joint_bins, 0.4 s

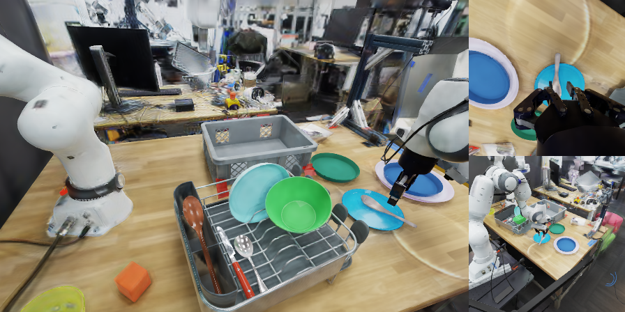R joints -9 28 6 -130 -6 159 -24, 524 -21 78, -1 1 -100, -42 91 1, 40. Camera 186 576 545, 80 -23 -56, -27 -96 2

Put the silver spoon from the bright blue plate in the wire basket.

129 139 125 129 127 138 128 114
